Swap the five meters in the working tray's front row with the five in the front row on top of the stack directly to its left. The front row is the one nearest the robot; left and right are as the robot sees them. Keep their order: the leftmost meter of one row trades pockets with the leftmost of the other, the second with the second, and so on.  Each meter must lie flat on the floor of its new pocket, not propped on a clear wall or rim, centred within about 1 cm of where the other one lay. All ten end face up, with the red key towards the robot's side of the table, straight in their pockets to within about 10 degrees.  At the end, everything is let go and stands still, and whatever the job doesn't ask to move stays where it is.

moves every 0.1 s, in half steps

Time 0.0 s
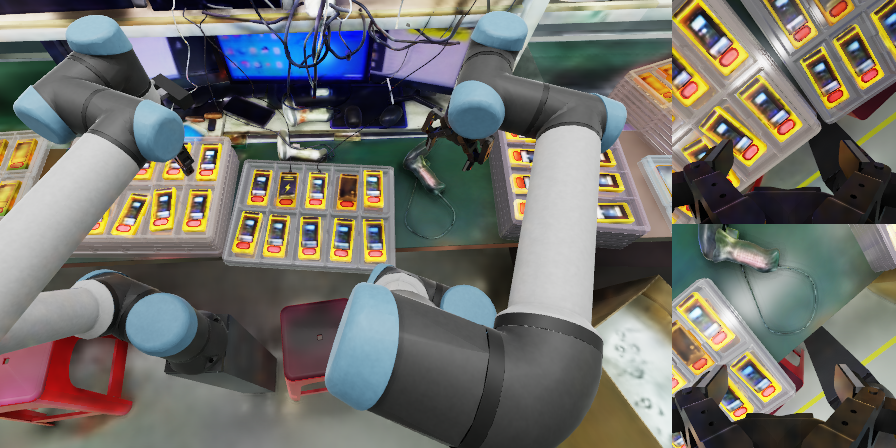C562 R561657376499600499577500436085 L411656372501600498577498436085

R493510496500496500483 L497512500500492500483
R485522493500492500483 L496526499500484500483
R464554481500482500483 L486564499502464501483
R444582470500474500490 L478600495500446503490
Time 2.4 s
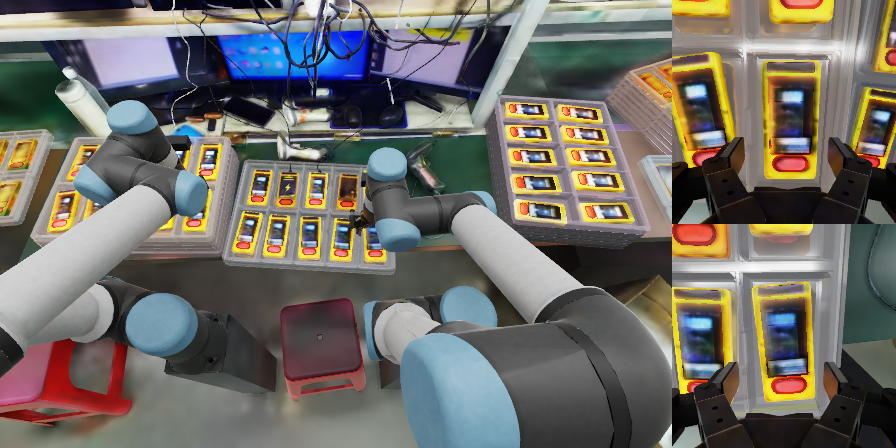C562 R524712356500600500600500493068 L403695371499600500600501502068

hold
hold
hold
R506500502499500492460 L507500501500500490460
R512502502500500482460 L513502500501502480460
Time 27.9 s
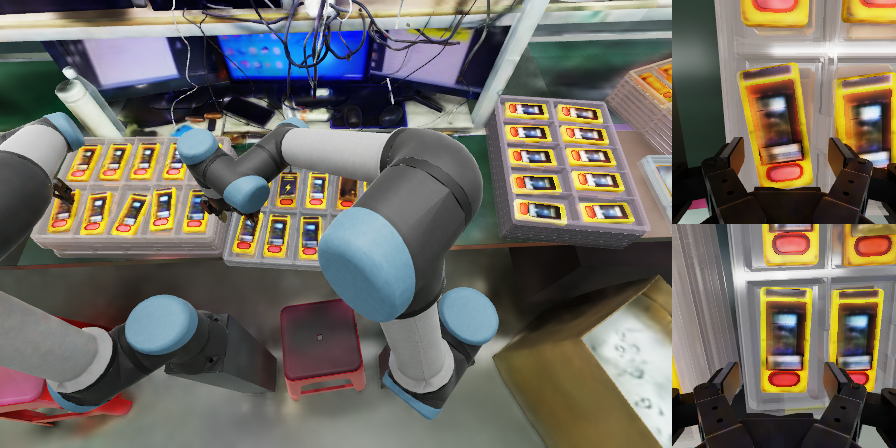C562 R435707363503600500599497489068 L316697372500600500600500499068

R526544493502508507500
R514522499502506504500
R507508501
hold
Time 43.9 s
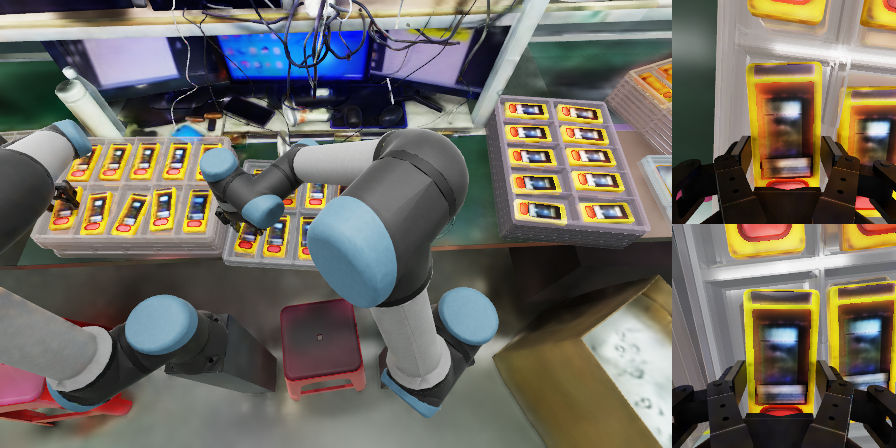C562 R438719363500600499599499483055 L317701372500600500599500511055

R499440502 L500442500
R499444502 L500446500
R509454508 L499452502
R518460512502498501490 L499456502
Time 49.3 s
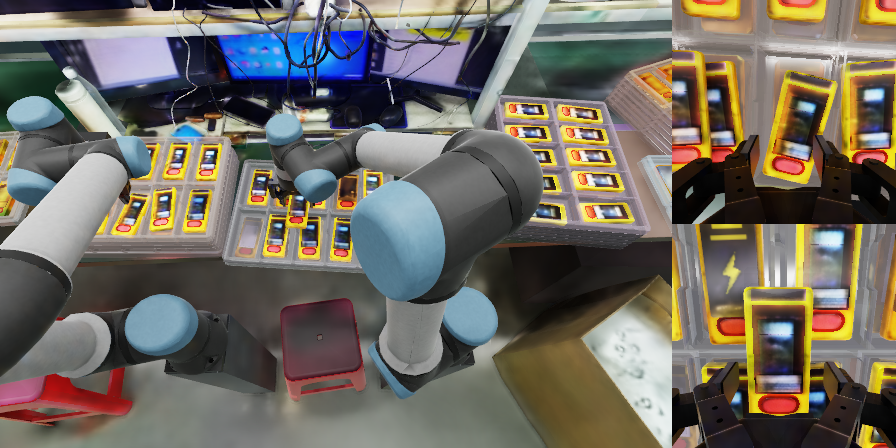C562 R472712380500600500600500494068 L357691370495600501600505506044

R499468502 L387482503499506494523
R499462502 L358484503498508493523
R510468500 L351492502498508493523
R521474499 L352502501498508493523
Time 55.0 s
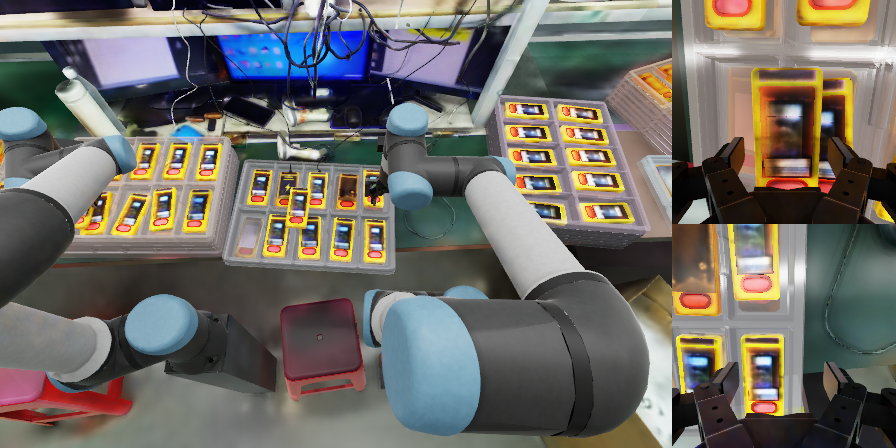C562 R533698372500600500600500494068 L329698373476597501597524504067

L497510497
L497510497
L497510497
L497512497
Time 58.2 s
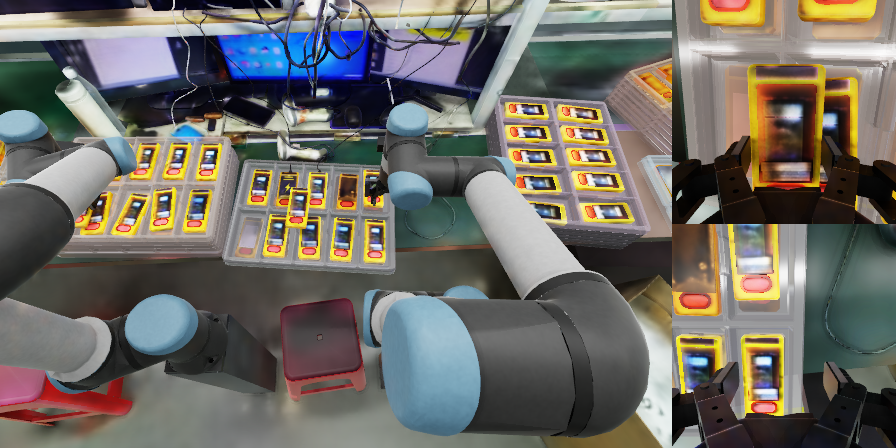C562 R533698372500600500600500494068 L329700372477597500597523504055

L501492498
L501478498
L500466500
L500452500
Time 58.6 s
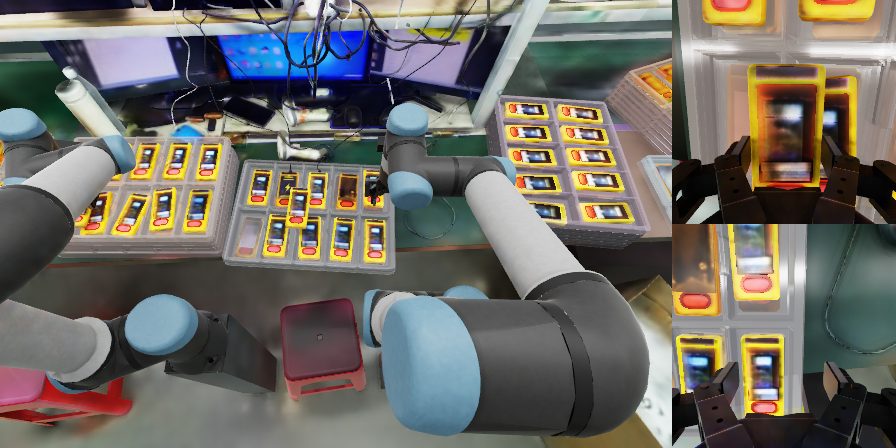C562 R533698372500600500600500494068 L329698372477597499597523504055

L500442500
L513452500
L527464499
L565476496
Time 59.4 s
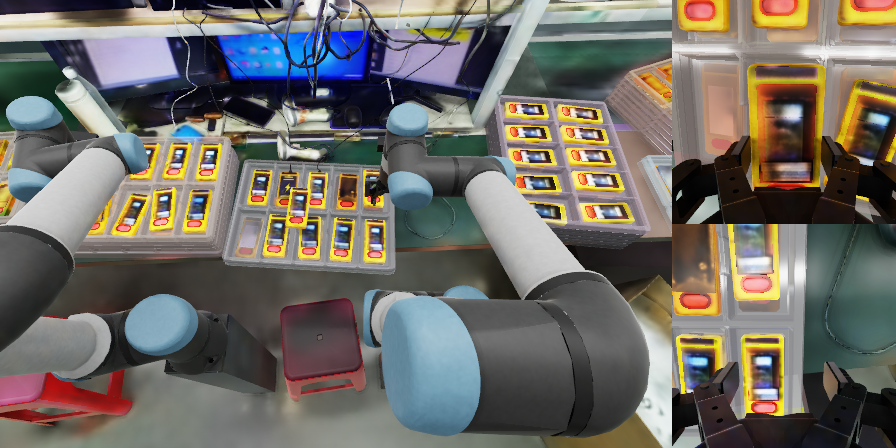C562 R533698372500600500600500494068 L345691372477597500597523503055

L714502478500506497490
L719502475500506497490
L722504475500506497490
L722504475500506497490
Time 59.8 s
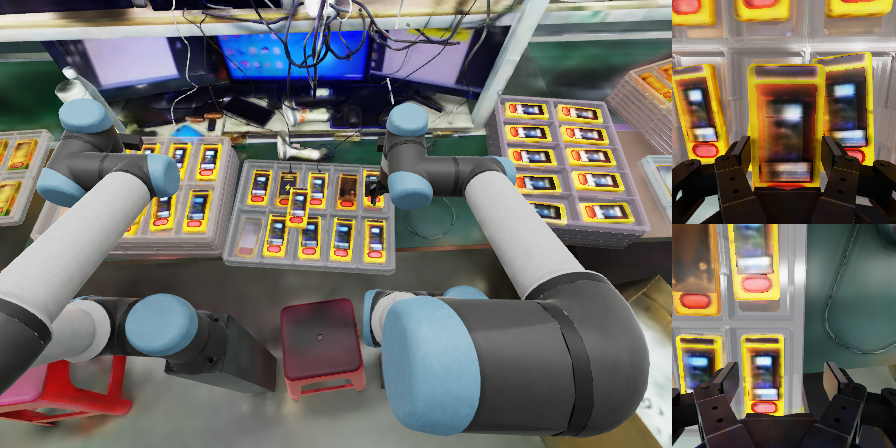C562 R533698372500600500600500494068 L372691370479598501598521501055

L723504473498508496490
L723504473498508496490
L723504473498508496490
L723504473498506496490
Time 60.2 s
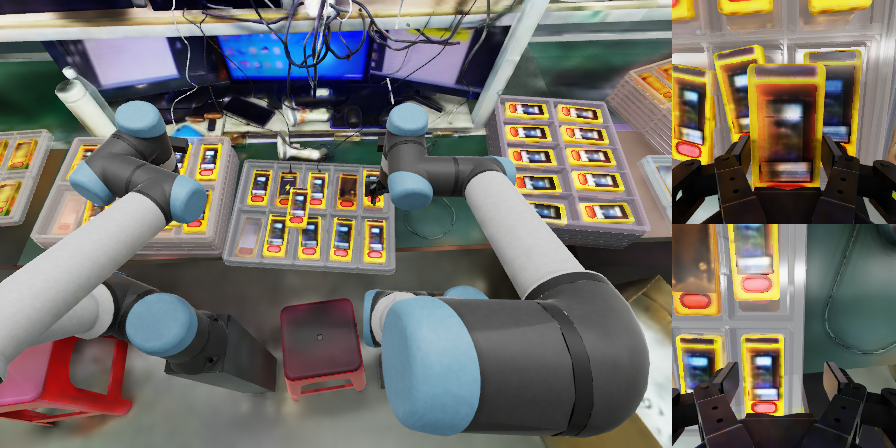C562 R533698372500600500600500494068 L399691368480598501598520498055

L723506473500506497490
L706528475500506497490
L692548476500506497490
L649582482
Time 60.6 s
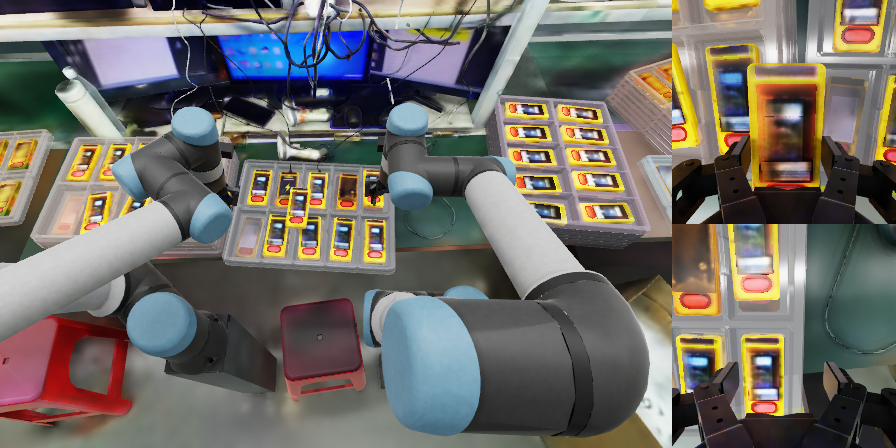C562 R533698372500600500600500494068 L424693366482598501598518496055

L612610486
L573608487
L544598490
L525568492
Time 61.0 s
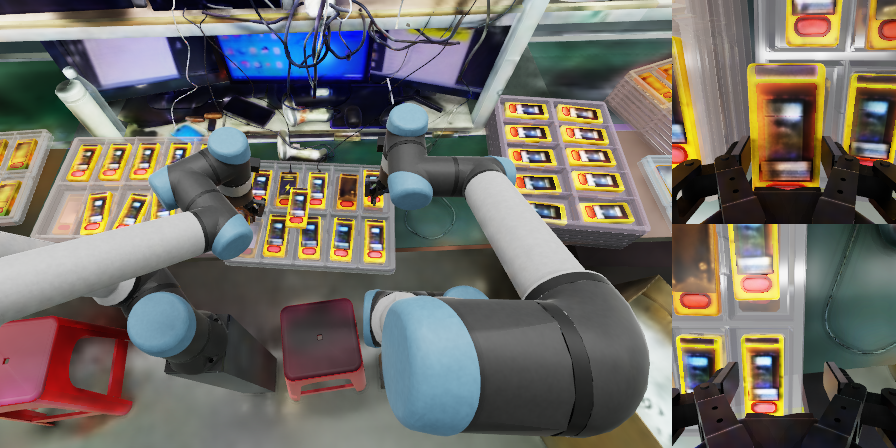C562 R533698372500600500600500494068 L435705365482598501598518495055

L512544494
L504526495
L501514496
L498510496
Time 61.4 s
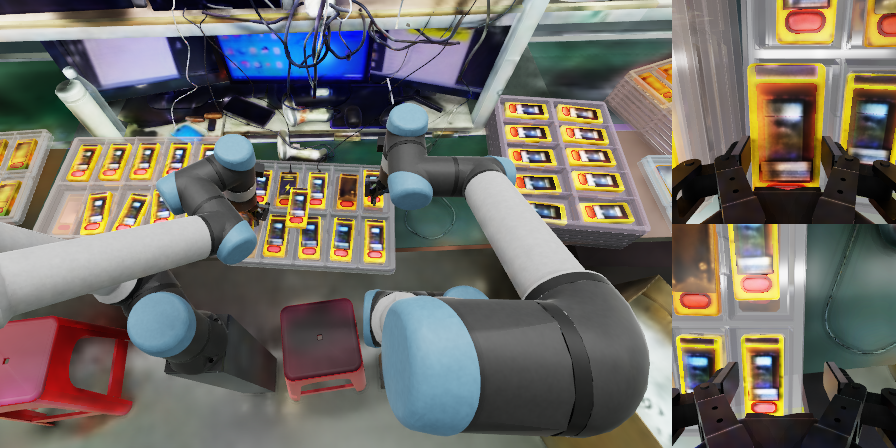C562 R533698372500600500600500494068 L436709364482598501598518495055

L498506496
L498504496
L500504497
hold
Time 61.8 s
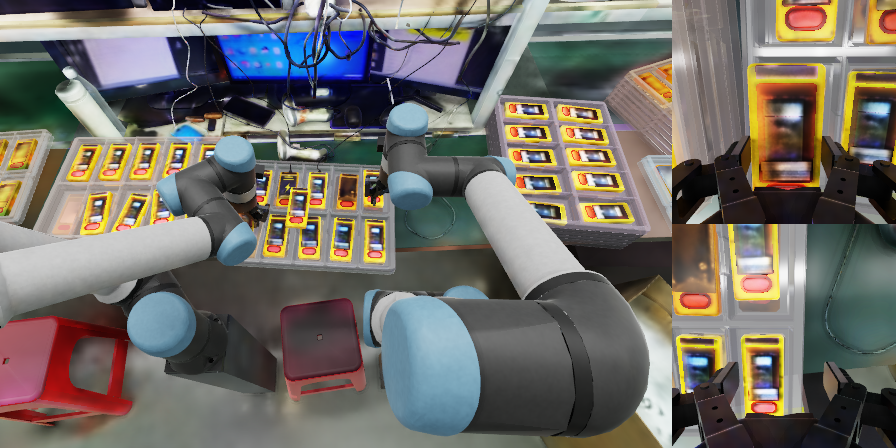C562 R533698372500600500600500494068 L436709364482598501598518495055

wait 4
L500510500500502500490
L498522499
L498540496
L498554496
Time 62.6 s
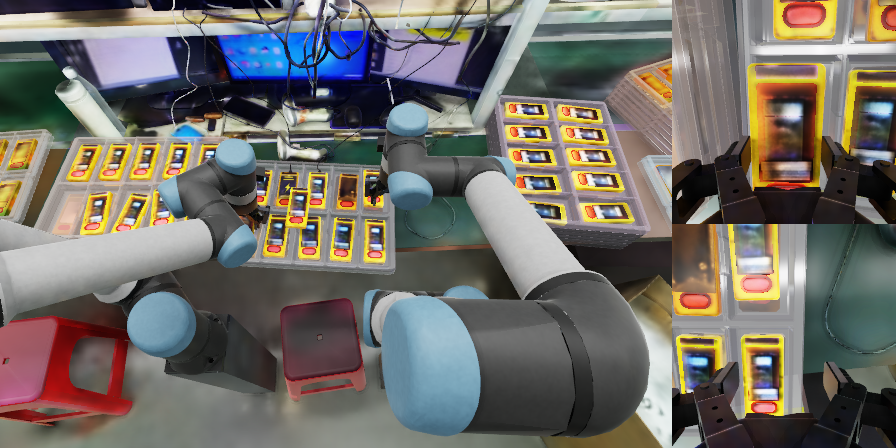C562 R533698372500600500600500494068 L436712364482598501598518494055

L498558499
L498560499
L498550499
L498538499
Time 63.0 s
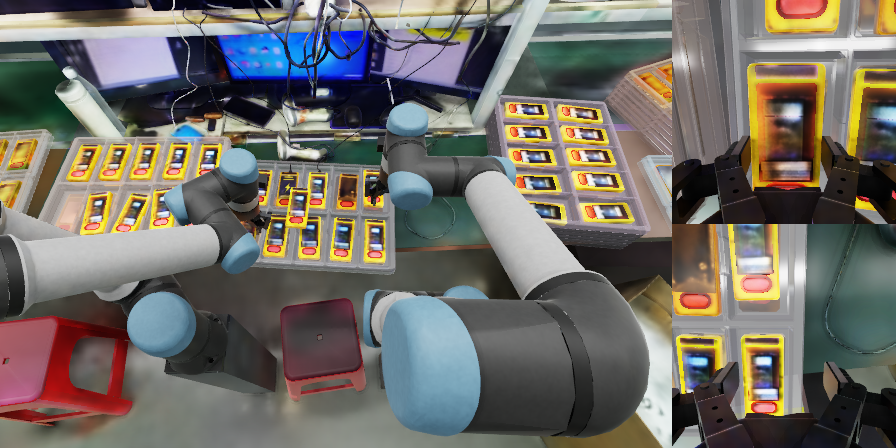C562 R533698372500600500600500494068 L436719363482598501598518494055

L498526499
L500516500
L500508500
L500504500
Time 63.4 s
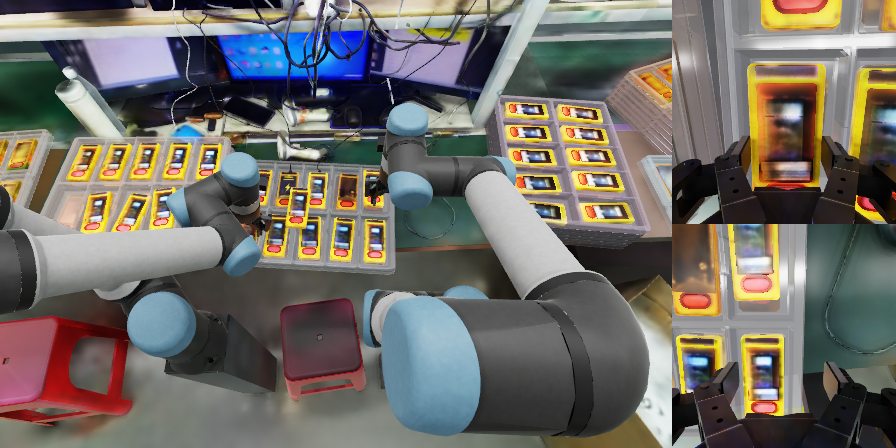C562 R533698372500600500600500494068 L436721363482598501598518494055

L500502500500500500514
L500500500500500500513
L500486500500500500513
L500474500500500500513
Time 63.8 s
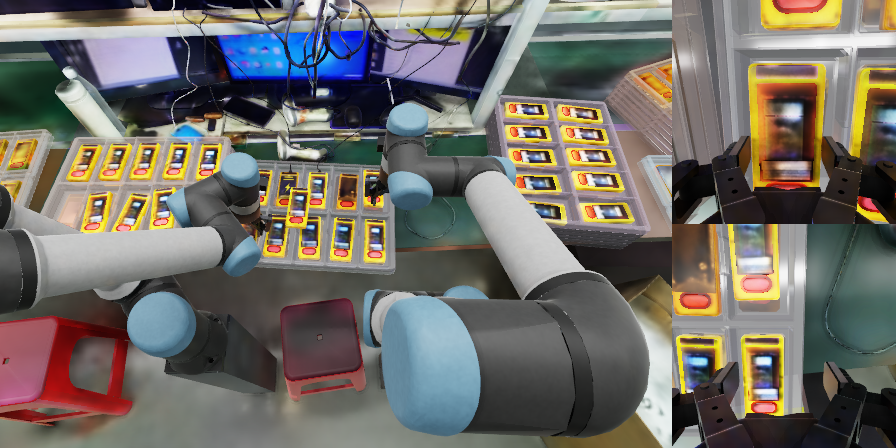C562 R533698372500600500600500494068 L436721363482598501598518494063

L500458500500500500510
L502446501
L503446503
L503450503
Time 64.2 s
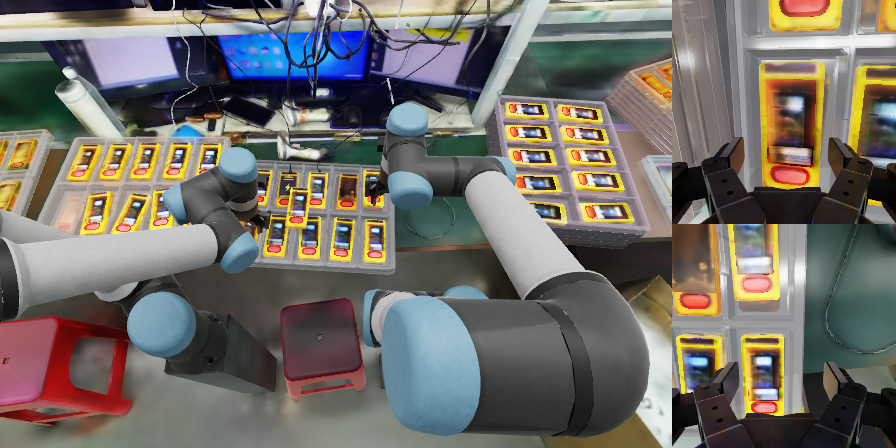C562 R533698372500600500600500494068 L436716363482598501598518494068

L512452507501500496500
L520454511501500493500
L556454530500500490500
L586452547500500484500
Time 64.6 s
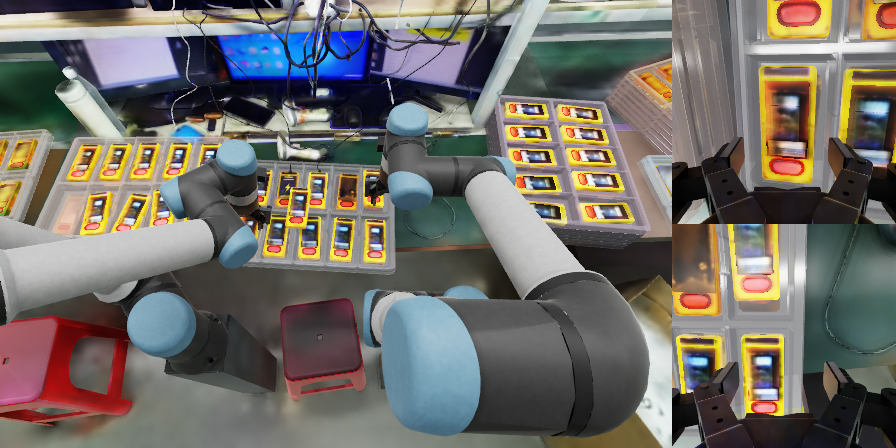C562 R533698372500600500600500494068 L438711364484599501598516493068

L628460568500500482500
L658466585499500479500
L668482591501500477500
L670494589499500476500
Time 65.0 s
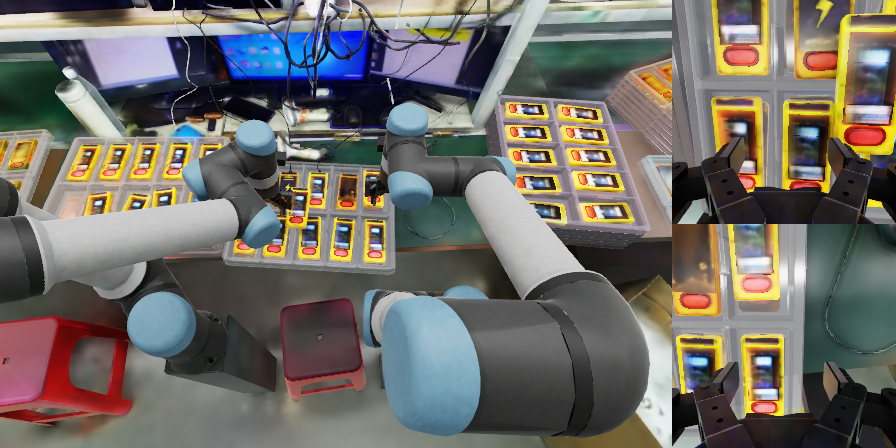C562 R533698372500600500600500494068 L455708373492600500599508493068

L641502574500500482500
L611504560500500484500
L574504539499500489500
L545500524501500493500
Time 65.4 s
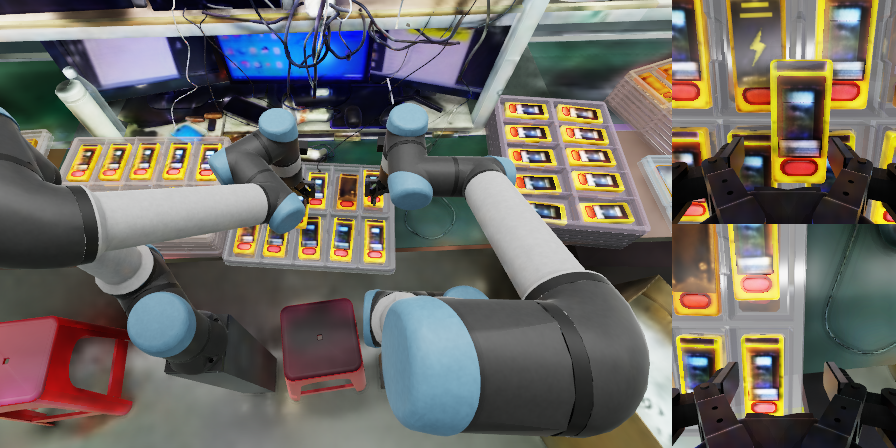C562 R533698372500600500600500494068 L469708380498600500600502493068

L527498514
L514496509
L508496506
L506496505
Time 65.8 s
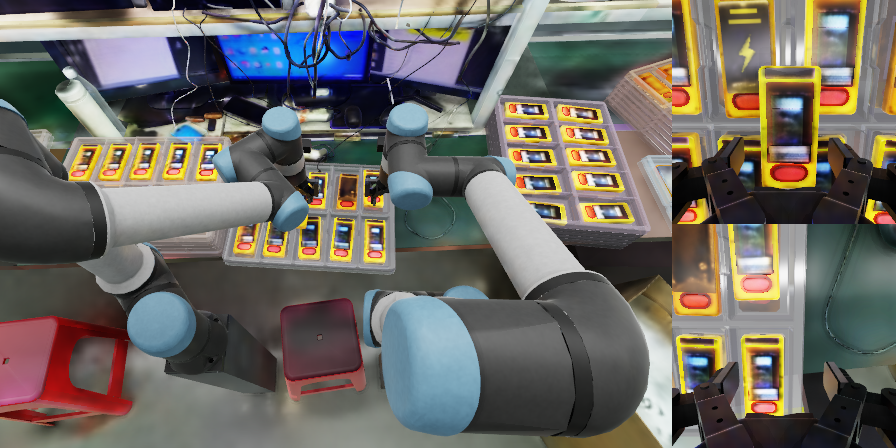C562 R533698372500600500600500494068 L471709381499600500600501493068

L505496504
L503496503
hold
hold
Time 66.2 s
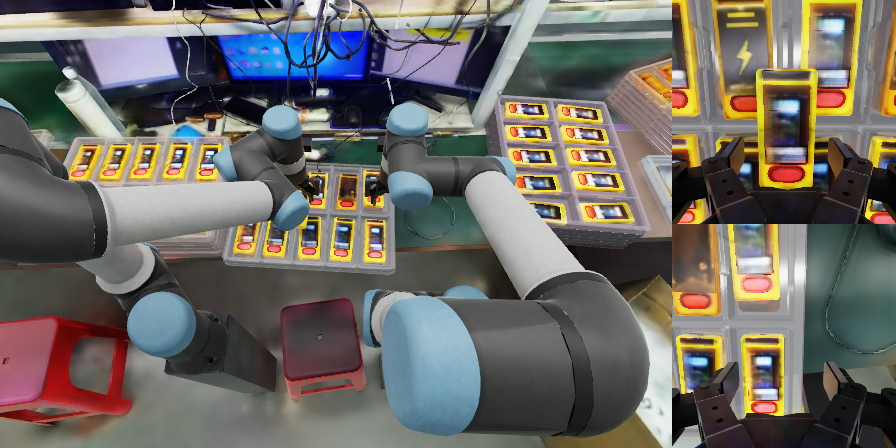C562 R533698372500600500600500494068 L471708382500600500600500493068

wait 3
L498512496
L499522494
L499538494
L498550493
L497552495
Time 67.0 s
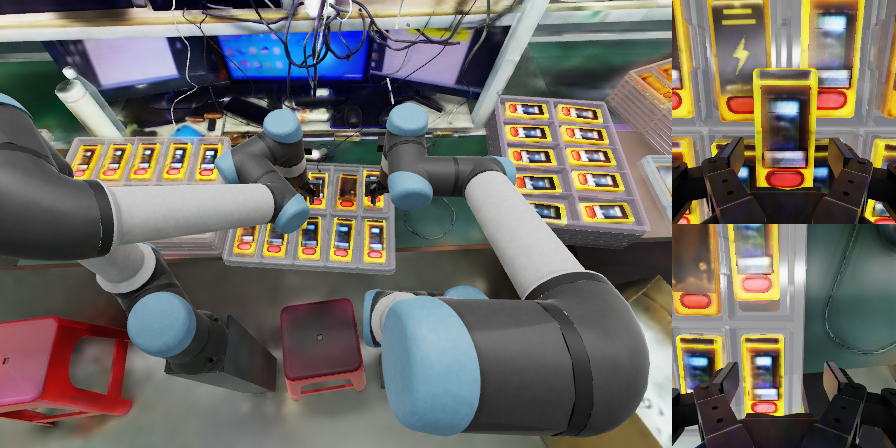C562 R533698372500600500600500494068 L472711381500600501600500493068

L497552495
L498542496
L498534496
L497524497
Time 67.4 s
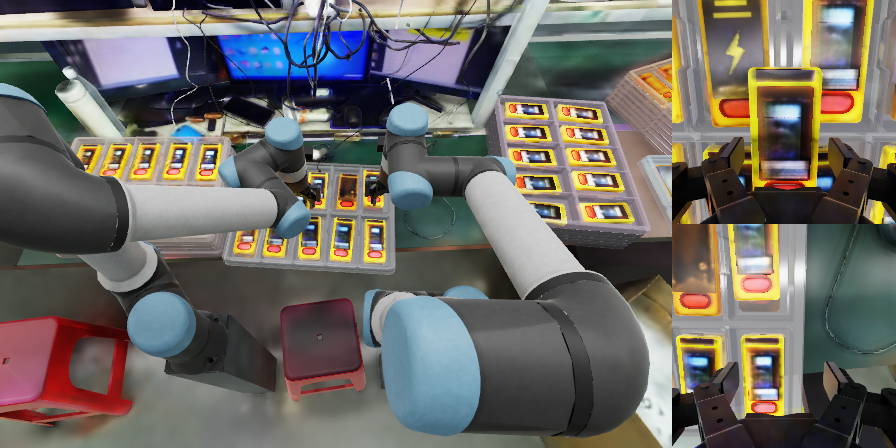C562 R533698372500600500600500494068 L472716381500600501600500493068

L495516496
L495510496499502502480
L495506496499502502480
L495504496499502502478
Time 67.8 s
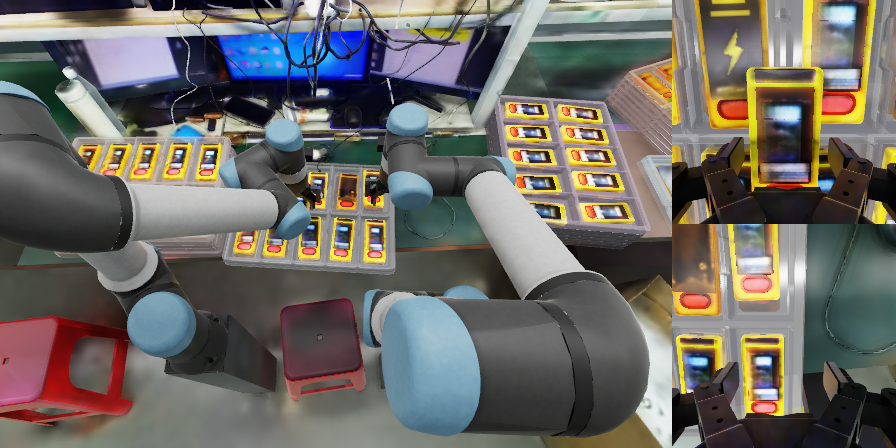C562 R533698372500600500600500494068 L472717381500600500600500493063

L495504496
L497502497499500502487
L497496497499500502490
L497484497500500500489
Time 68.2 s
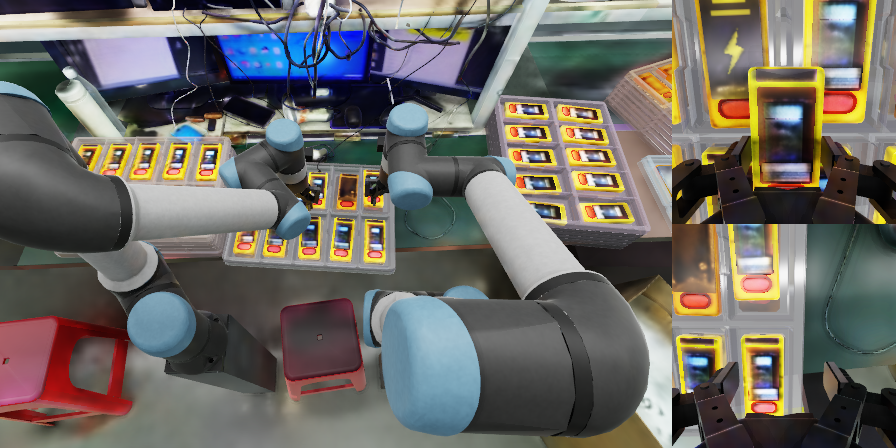C562 R533698372500600500600500494068 L471717381500600500600500493055

L497470497500500500489
L498462499
L500458500
R488502498 L490456500
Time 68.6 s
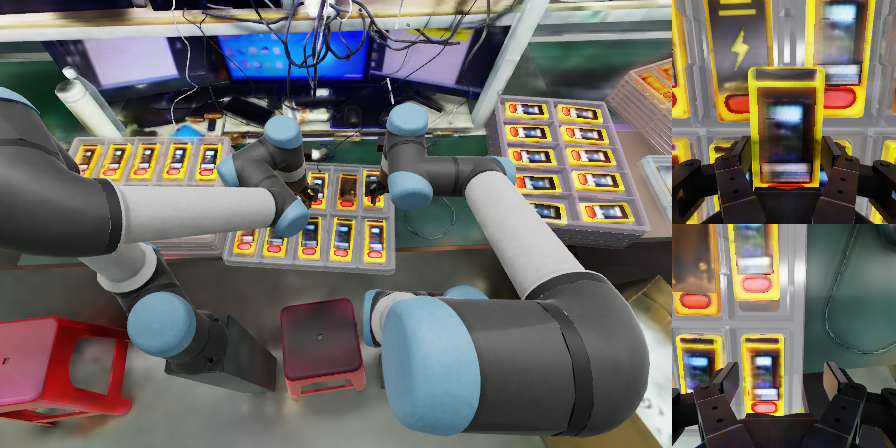C562 R533698372500600500600500494068 L471714380499600500600501493055

R476504498 L479456501
R439512492 L440444498
R406520488 L403432498500498500490
R365530483 L360418494500498503490
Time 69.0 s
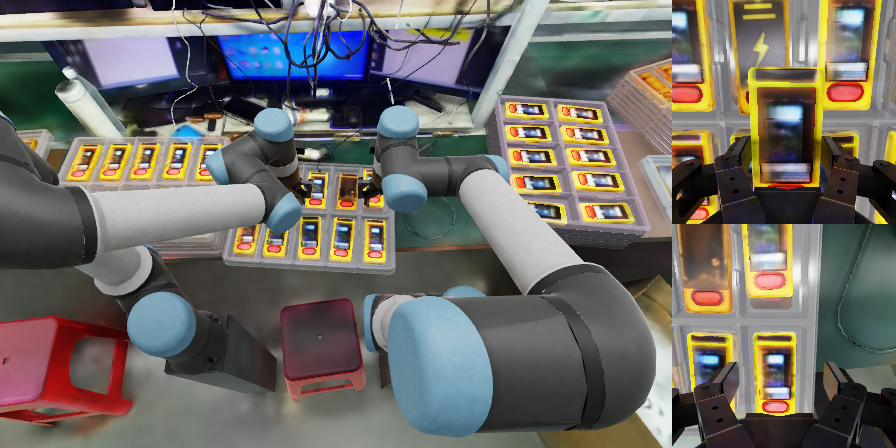C562 R527699371500600500600500494068 L465708380499600500600501493055

R332536479 L326408492
R308542475 L303406489501496506490
R295544472 L286408488501496506490
R288546469500502500500 L274426486501496508490
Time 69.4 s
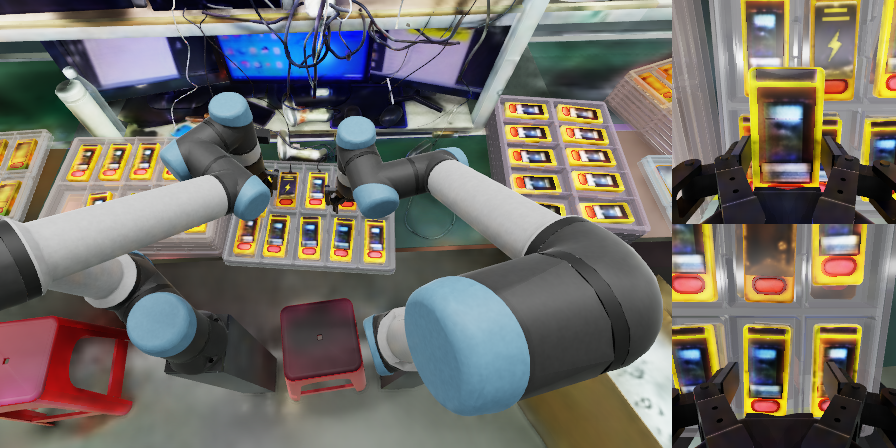C562 R506704369500600500600500494068 L443697379497600500600503494055

R285548469 L268444484501496508490
R284548468 L261466483501496508490
R282548470 L259480482501496508490
R297546471 L257492482501496508490
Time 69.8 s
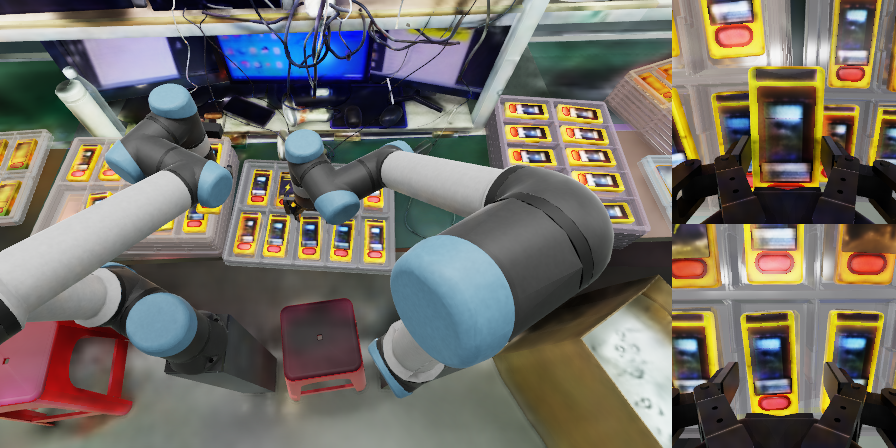C562 R480709365500600500600499493068 L415692378494600500600506495055

R311544472 L256496479500496510490
R348536477 L256500479500496510490
R383528482 L256500479500494510490
R423518486 L255502481500494510490
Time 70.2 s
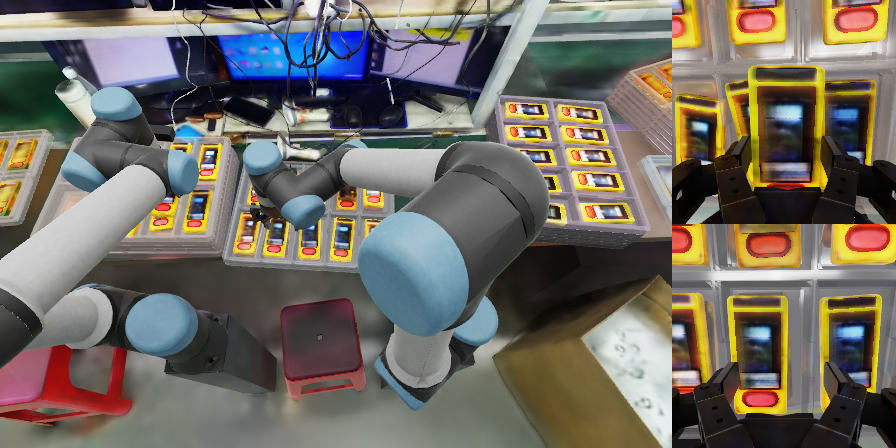C562 R461714362501600500600499493068 L386692376490600499599510496055

R454512493 L255500484502494510490
R475506495 L255500484502496510490
R487504497 L255498484502496510490
R493502499 L254498482501496508490
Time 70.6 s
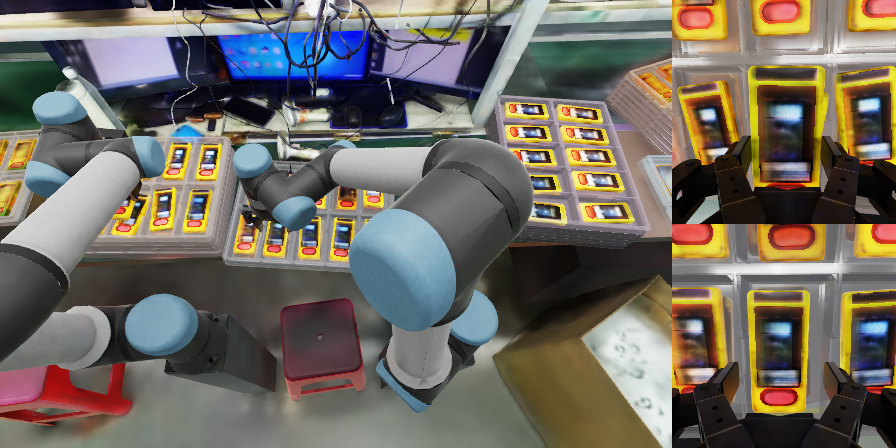C562 R457714362501600500600499493068 L357692374487599499599513498055

R496502499 L252498484501496508490
L265498484502496507490
L278498487501498506490
L321498488
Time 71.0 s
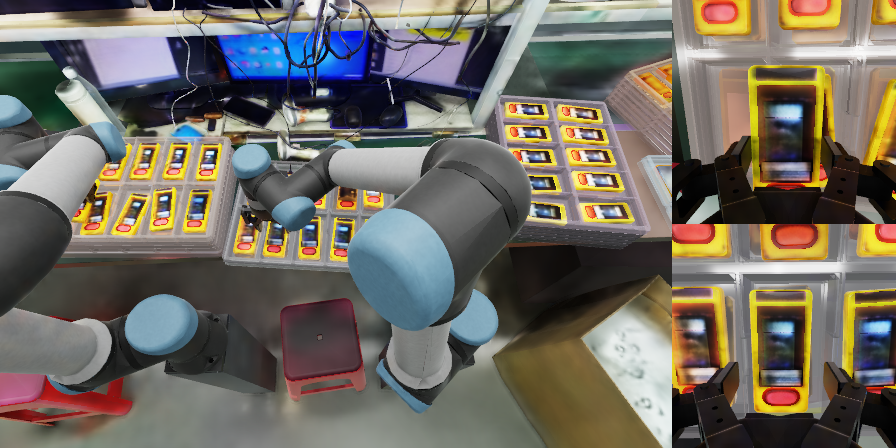C562 R457715362500600500600500493068 L329692373484599499599516499055

L358498490
L405498493
L441498496
L467496499
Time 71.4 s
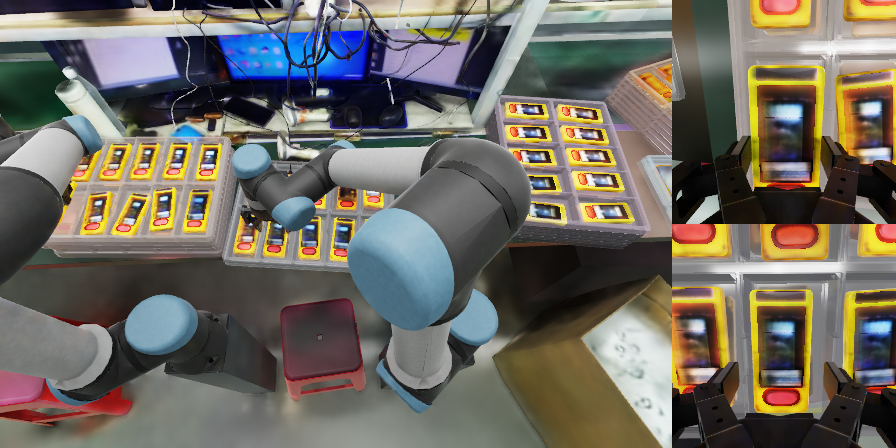C562 R456715362500600500600500493068 L316693372483599499599517499055

L482496500
L492496501
L497496500
hold
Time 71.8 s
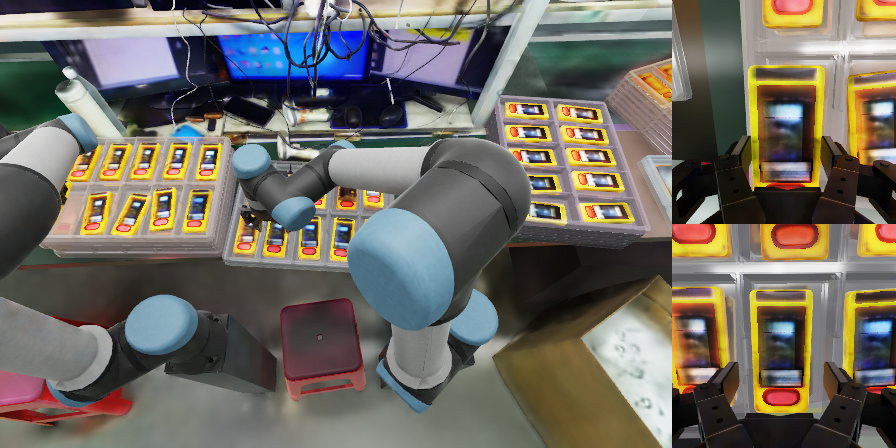C562 R456715362500600500600500493068 L314692372483599499599517500055

L504498501
L504500501
L504500501
L504500501
L504500501
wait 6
L501512498
L501522498502498501490
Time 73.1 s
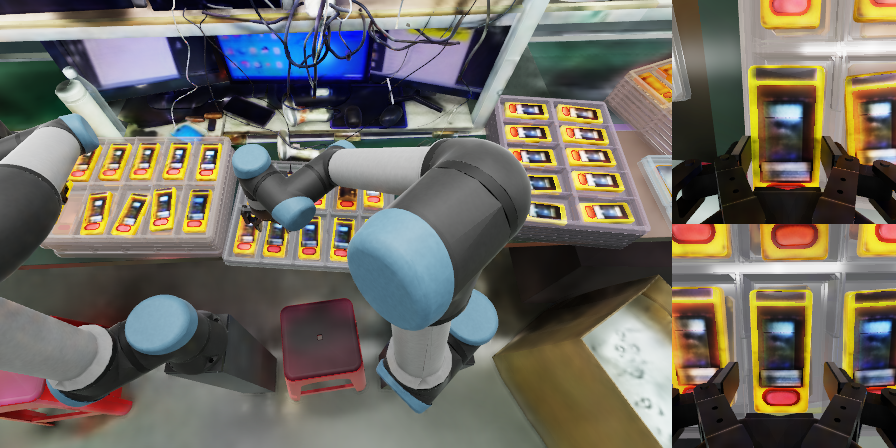C562 R457715362500600500600500493068 L315692372483599499599517500055

L500538500
L500552500
L499558502
L499560502
